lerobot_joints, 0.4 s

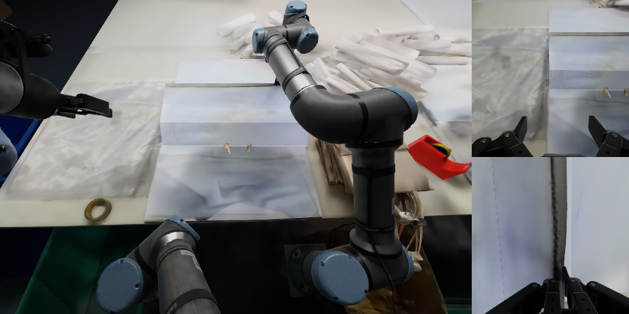R joints -79 -142 -41 -88 90 -78, 834 -251 141, -1 0 -100, 100 -3 -1, 8. L joints -45 -53 -110 -86 69 42, 375 331 423, 49 -2 -87, -2 -100 1, 87. Camera 74 -7 751, 47 -2 -88, -3 -100 1
{"right_j1.pos": -78.9, "right_j2.pos": -141.9, "right_j3.pos": -40.6, "right_j4.pos": -87.7, "right_j5.pos": 90.0, "right_j6.pos": -77.6, "right_grip.pos": 10, "left_j1.pos": -45.0, "left_j2.pos": -53.1, "left_j3.pos": -109.9, "left_j4.pos": -86.4, "left_j5.pos": 69.2, "left_j6.pos": 41.6, "left_grip.pos": 99}

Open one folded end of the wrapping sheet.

{"right_j1.pos": -77.9, "right_j2.pos": -130.8, "right_j3.pos": -45.6, "right_j4.pos": -93.6, "right_j5.pos": 90.0, "right_j6.pos": -76.7, "right_grip.pos": 0, "left_j1.pos": -45.0, "left_j2.pos": -53.1, "left_j3.pos": -109.9, "left_j4.pos": -86.4, "left_j5.pos": 69.2, "left_j6.pos": 41.6, "left_grip.pos": 99}
